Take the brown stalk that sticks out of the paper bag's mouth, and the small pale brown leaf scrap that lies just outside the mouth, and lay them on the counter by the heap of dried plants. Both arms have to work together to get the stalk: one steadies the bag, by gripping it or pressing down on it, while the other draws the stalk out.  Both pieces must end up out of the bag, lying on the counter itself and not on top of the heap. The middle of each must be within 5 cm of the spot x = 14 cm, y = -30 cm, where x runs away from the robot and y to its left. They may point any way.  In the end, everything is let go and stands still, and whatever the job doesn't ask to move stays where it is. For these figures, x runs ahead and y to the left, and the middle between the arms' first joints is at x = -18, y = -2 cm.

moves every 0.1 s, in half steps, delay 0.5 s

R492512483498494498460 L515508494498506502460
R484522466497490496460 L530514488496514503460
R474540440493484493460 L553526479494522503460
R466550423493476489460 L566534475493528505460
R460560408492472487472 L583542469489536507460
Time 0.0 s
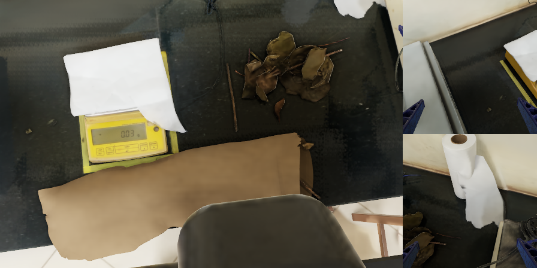C579 R593693345459558570587502549104e627669234 L391690294518556581597505475104e394658175

R457564401490472487488 L594544464489540509466
R455566399490472487500 L598546463489542509481
R455566397490472487500 L598548463487542508495
R455566397490470487500 L596548462487542508500
R455566397490470487500 L596546460489542509500
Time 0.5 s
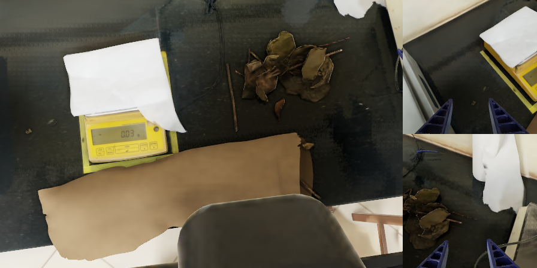C579 R586704329453565559577497564032e627672227 L405698288532562572588508454026e393659175

R455566397490470487500 L596546460489542509500
R455566397490470487500 L596546462489542509500
R455566397488470486500 L594546462487542508500
R454566395487470488500 L592546460487542508500e474460589
R458558408491474491500 L579538466491536509500e482454590
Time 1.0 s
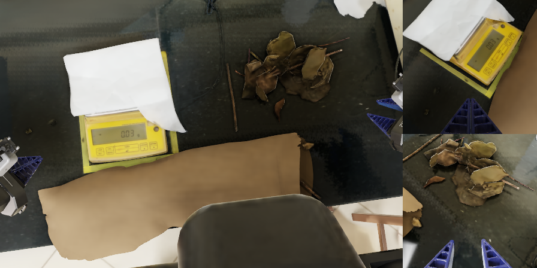C579 R575721303449576539556495583031e624675214 L429710278550572548564507423003e390656182

R463550418491478491500 L566530471493530507500
R471534442493484493500 L545522478493520505500
R479522459495488495500 L528518484494514503500
R492512481498494498500 L513510492498508502500
R497504492 L495508495e503490506
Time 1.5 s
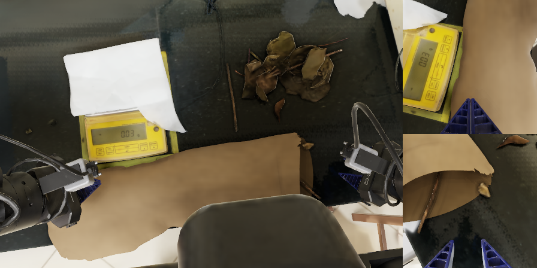C579 R564738277451585519532498595031e622676206 L453721269556580521532503405003e385644200

Le495512491
hold
hold
hold
R496502501 L500502500
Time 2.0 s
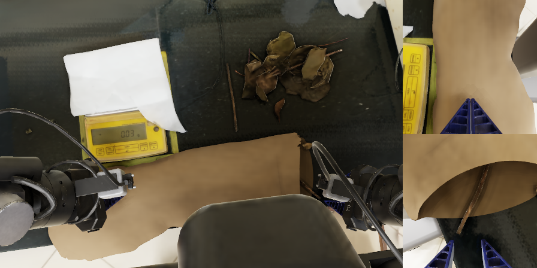C579 R560744268453588511523500597031e621676204 L460725266556582512521500402003e388626218

R492504501500500502500 L500504500
R490502501 L500504502
R492504501501500504500 L500504502
R492504501 L498506502e498504500
R492506497 L498506502e498506500
R492506499500500502500 L500506502
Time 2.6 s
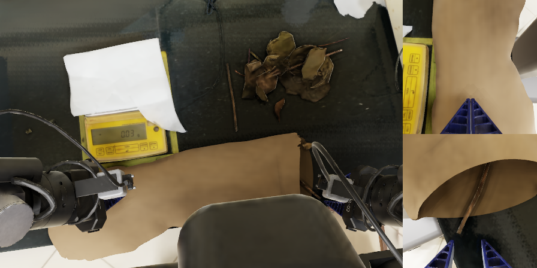C579 R559744268453587511523500597031e621676203 L460725266556582512520500402003e387627217

R490504501 L500504502
R492504501502498502500 L498504502
R492504501501498504500e503494504 L498506502
R492506501e505492505 L498506502
R494506497 L498506502
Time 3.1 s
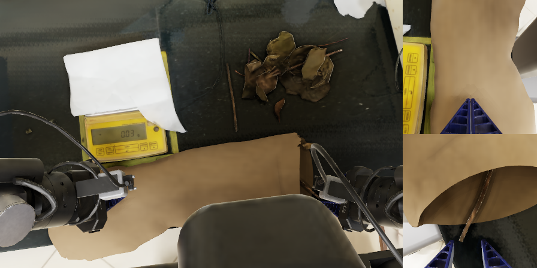C579 R557745268451586512523500597031e621677203 L460727266556582512520500402003e388627219

R496506499 L497508504
R498508502 L497510504e497506504
R500506502 L498506502e496512497
R500506502 L500506500
R500508502 L500508502
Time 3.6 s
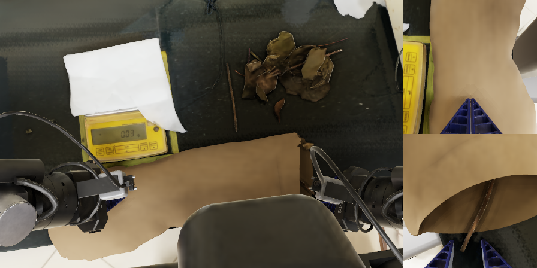C579 R556746268449585512523500597031e621677203 L460728266556582511520500402003e388626220

R500506500e506490503 L500506502
R500500500 L500500500
R500500500500500500500 L500500500
hold
hold
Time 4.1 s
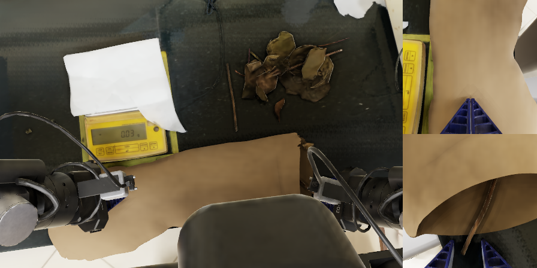C579 R555748268449585512522500597031e621677204 L460730266556582511520500402003e388626221

hold
hold
hold
L500504500
hold
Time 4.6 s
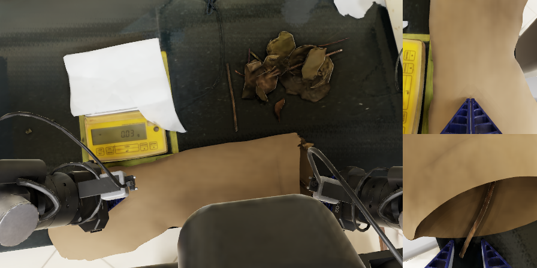C579 R555748268448585512522499597031e621676204 L460730266556582512520500402003e388626222

L498504500
L500506502
L498506502
L498504502
L498504502
L498504502e497502492
L496502499e496504487
L496502499
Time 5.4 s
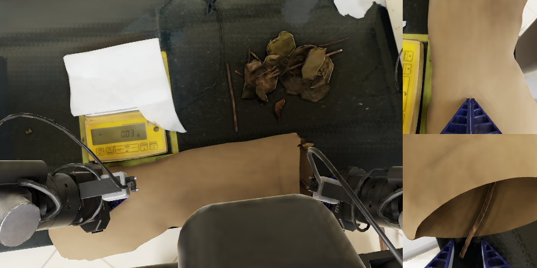C579 R555748268448585512522499597030e621676204 L460731266556582512520500402003e389626223

L496502499
L496502499
L496502499
R500500500500500500470 L496504499
R500500500500500500470 L496504499
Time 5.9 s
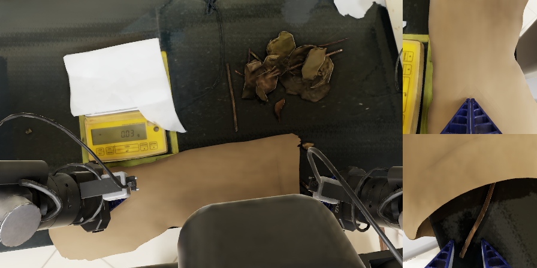C579 R555748268448585512522499597030e621676204 L460731266556582512520500402003e389626224

R500500500500500500484 L496504499
L496502499
L496500499
L496498499
hold
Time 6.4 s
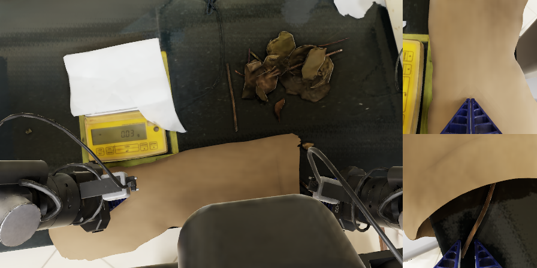C579 R555748268448585512522499597010e621676204 L460731266556582512520500402003e389626224

L500502502
L500504502
hold
L498502500
L498500500
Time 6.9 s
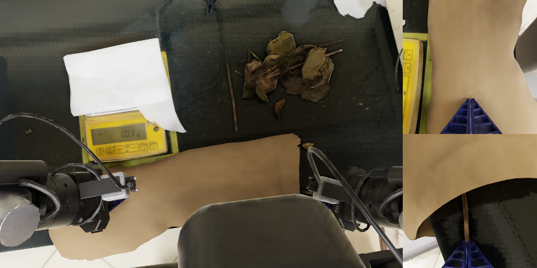C579 R555748268448585512522499597004e621676204 L460731265556582511520500402003e388627223

R517494506500502500497 L498498500
R534486515498506500497 L498500500
R561488526500510498497 L498502500
R574490532500512498497 L500502500
R586494536500516498497
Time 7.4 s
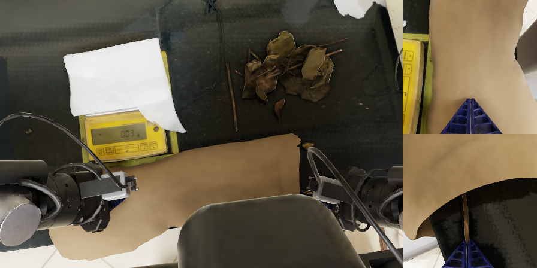C579 R555748268448585512522499597004e621676204 L460731266556582512521500402003e389626224

R590496538500514498497
R556496562500512500497e520488543
R522494590500508498497e527496582
R487492597
R469492593
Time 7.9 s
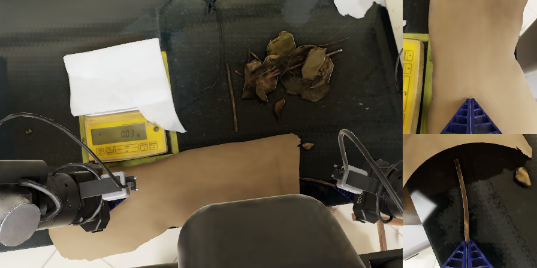C579 R569745275449585516531500595004e623672205 L460731266556582512520500402003e389626223

R472500571
R481506552
R488516527
R496520514
R497512504
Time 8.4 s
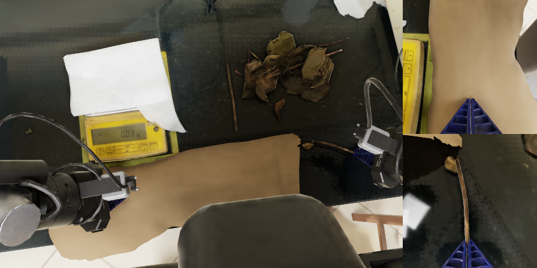C579 R574744294451585519537501593004e626672218 L460731266556582512520500402003e389626223

R497502504
R497498504
L498500500
hold
hold
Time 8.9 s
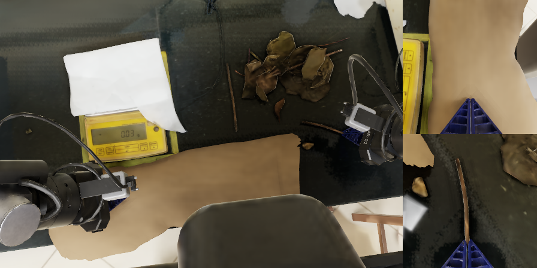C579 R571748301451585519536500593004e626674228 L460731266556582512520500402003e389626223

L498502500
R500500500500500500528
R500500500500500500528
R500500500500500500520
hold
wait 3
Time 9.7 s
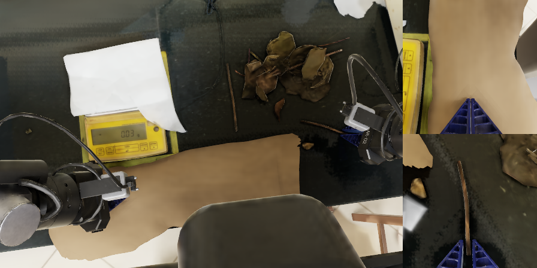C579 R571748301451585519536500593028e626675228 L460731266556582512520500402003e388627223

R496482499 L494482501
R494466499 L488464502
R463472489500486500500 L472440512
R434486477500472500500 L455424518
R423498475500472500500 L444430527
R428506478500476500500 L438442528
R446510483500486500500 L451458522
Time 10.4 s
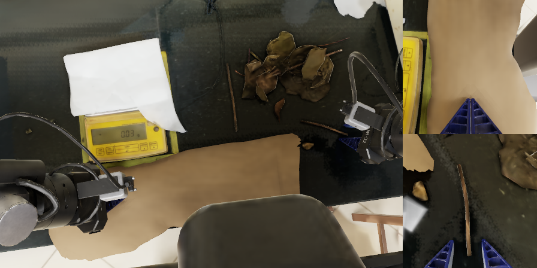C579 R570744302451585519537500593031e626675230 L458728265556582511520499402003e387630217

R465512489 L466470516
R483508492 L485486508
R494500497 L497494506e498516500
R500500500 L502496502e498514500
L502498502
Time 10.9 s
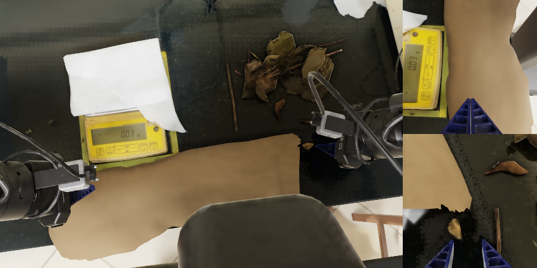C579 R554744297448585510518500598031e625676236 L445713269556582511520499402003e384642202

hold
hold
hold
hold
R501502496
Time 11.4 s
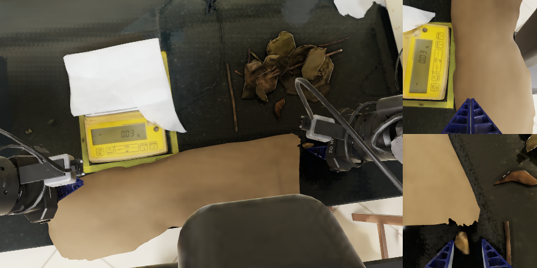C579 R552745296448585509518500598031e624677237 L443712270556582511521500402003e384644201

R503506492
R504508488
R504506488
R503506494
R500508498
R500510500
R500510498
R500508500
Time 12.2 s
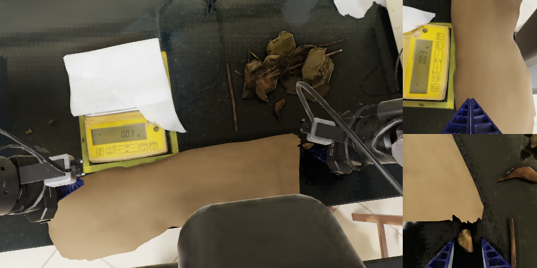C579 R553746294448585509518500598031e624677235 L443711270556582512520500402003e384644201

R500508500
R500500500
R500500500
hold
hold
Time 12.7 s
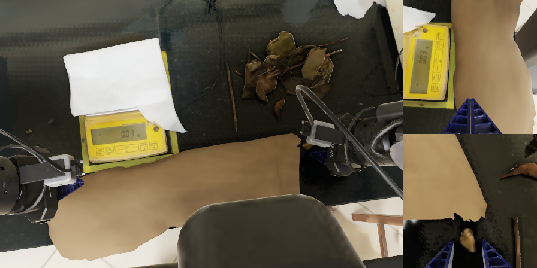C579 R553748294448585510518500598031e624678235 L443711270556582512520500402003e384644201

hold
R502500500502500500469
R502500500502500500469
R500502498500500500483
R500500498500500500487
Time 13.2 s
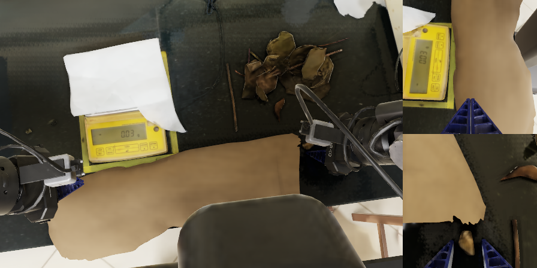C579 R552748294448585509518500598032e624678235 L443711270556582512520500402003e384644201

R500500498500500500487
R500500500500500500487
hold
hold
hold
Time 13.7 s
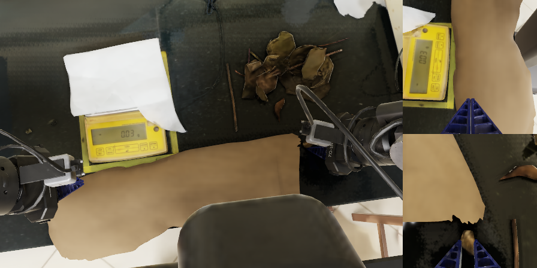C579 R552748294448585510518499598015e624678235 L443711270556582512520500402003e384644201

hold
R505484507
R510466513
R533466543
R550478565
R557490574
R553496570
R538510549
R522520531
R507526511
R501526504
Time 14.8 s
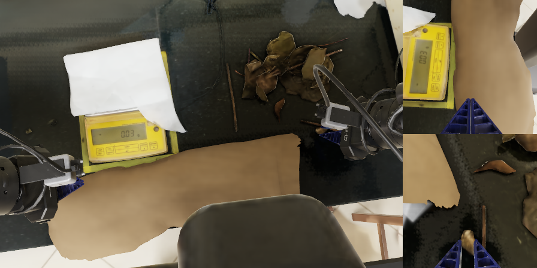C579 R561742305448585509517499599015e624676239 L443711270556582512520500402003e384644201

R498516502
R497504504
R497498504
hold
hold
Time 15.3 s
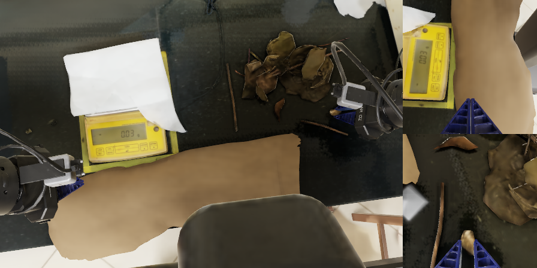C579 R567747312448585510518499598015e623677244 L443711270556582512520500402003e384644201

R498498502500500502514
R498498502500500502514
R500500500500500500511
hold
hold
hold
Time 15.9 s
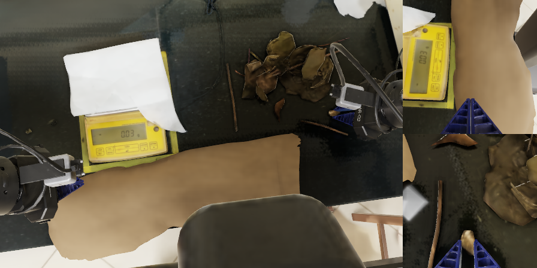C579 R567748312448585510518500598016e622678244 L443711270556582512520500402003e384644201

hold
R500484500
R500466500
R510444499
R519430496
R527432498
R529438496
R523456495
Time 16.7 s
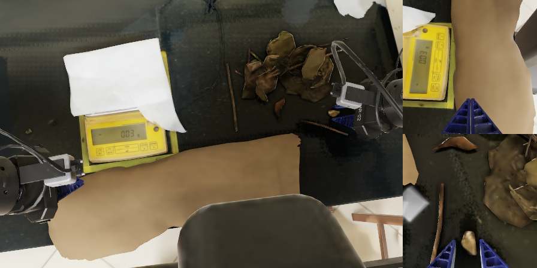C579 R567745312448585510518500598027e623676244 L443711270556582512520500402003e384644201

R516470498
R508486497e498506498
R504496501e498510500
hold
hold
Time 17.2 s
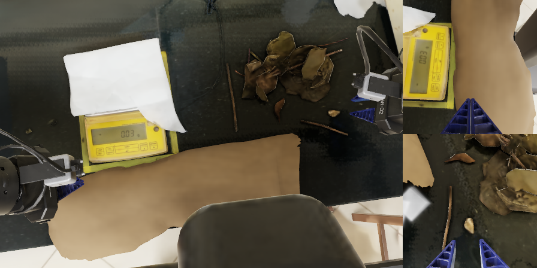C579 R572728311448585510518499598027e626669243 L443711270556582512520500402003e384644201

hold
hold
hold
hold
hold
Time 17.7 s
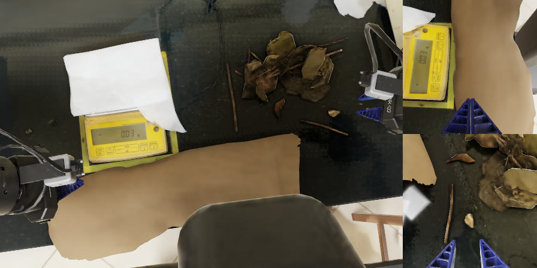C579 R573727311448585510517500598027e626668242 L443711270556582512520500402003e384644201

hold
hold
hold
hold
hold
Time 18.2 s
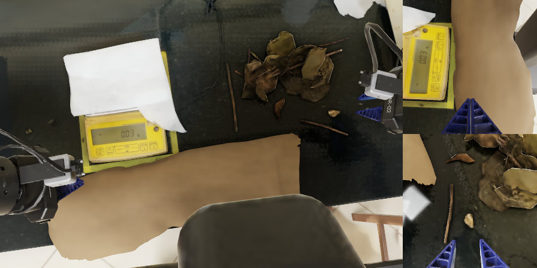C579 R573727311448585510518500598027e626668242 L443711270556582512520500402003e384644201

hold
hold
hold
hold
hold
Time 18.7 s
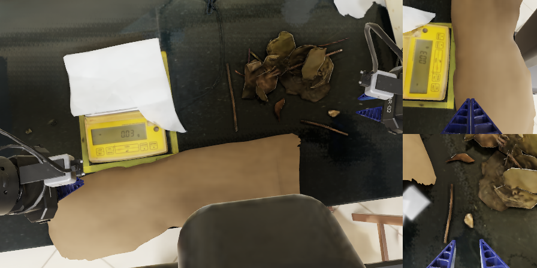C579 R573727311448585510518500598027e626668242 L443711270556582512520500402003e384644201

done
